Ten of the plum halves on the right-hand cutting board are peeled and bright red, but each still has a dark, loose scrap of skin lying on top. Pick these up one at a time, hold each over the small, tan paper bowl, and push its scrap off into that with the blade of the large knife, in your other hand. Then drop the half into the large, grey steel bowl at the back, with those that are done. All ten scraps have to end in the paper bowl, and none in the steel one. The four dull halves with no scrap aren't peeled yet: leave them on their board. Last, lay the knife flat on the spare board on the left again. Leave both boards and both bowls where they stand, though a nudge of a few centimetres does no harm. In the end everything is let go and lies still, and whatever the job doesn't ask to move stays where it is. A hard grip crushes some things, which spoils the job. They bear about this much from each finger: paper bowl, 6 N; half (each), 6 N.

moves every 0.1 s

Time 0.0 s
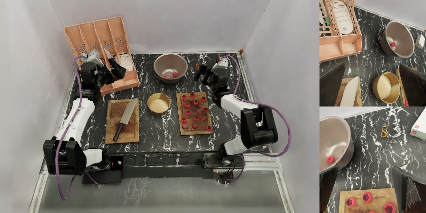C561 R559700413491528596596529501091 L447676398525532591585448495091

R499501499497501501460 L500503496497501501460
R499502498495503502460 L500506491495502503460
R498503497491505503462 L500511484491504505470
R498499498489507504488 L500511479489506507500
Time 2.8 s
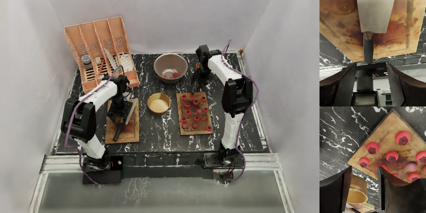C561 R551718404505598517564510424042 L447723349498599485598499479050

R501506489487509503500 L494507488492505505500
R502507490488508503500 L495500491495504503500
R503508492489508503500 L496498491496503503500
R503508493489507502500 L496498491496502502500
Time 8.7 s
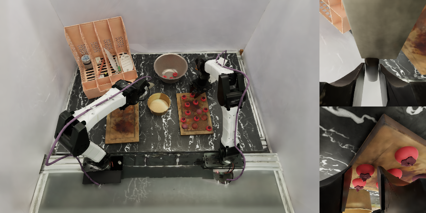C561 R552737402501600498554498416042 L445699368460575552545566440021

R500503499 L503470528524515511490
R500503499 L504470526523514509490
R500503499 L505470525523513508490
R501503499 L505469523522511506490
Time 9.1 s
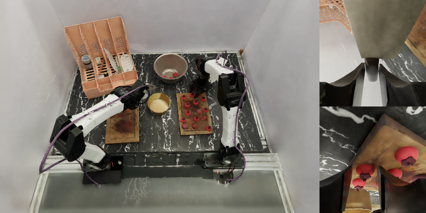C561 R552737402501600498554498416042 L444697373462565566529576442021

R500503499 L506469522522510505490
R500503499 L506469521522510504490
R500503499 L506470519521509504490
R500503499 L506470518521509503490
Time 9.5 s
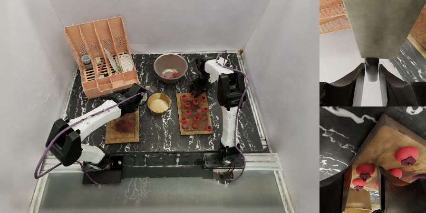C561 R552737402501600498554498416042 L444697377466556575516582446021

R501503499 L506469518521508502490
R500503499 L506469517521507502490
R500503499 L505468517521507501490
R500503499 L506467517521507500490
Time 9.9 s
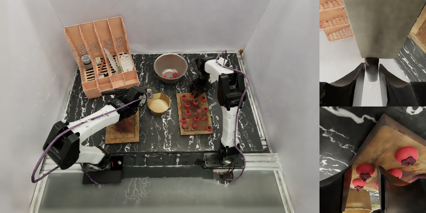C561 R552737402501600498554498416042 L446696380471548583504587451021

R500503499 L505467516521507500490
R500503499 L505466516520506499490
R500503499 L504467516520506498490
R500503499 L504467516520507498490
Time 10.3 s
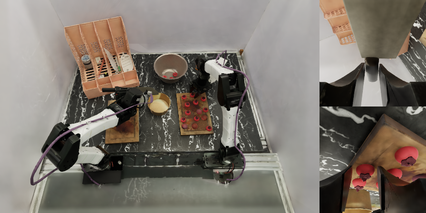C561 R552737402501600498554498416042 L446695383475540588495590458021

R500503499 L505468515520508498490
R500503499 L506468515520509497490
R500503499 L508466516520510497490
R500503499 L508465516521510496490
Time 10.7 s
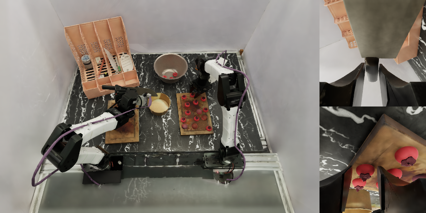C561 R552737402501600498554498416042 L445696386480533592486592464021

R500503499 L508465516521510496490
R500503499 L508466515521511497490
R500503499 L509467515520511497490
R500503499 L509468515520512498490
